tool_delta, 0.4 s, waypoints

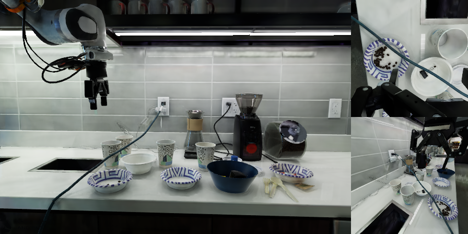R -291 42 725, 1 99 11, 4 -11 99, 88. Camera 319, 0 10 99, 100 -1 0

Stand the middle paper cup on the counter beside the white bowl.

done
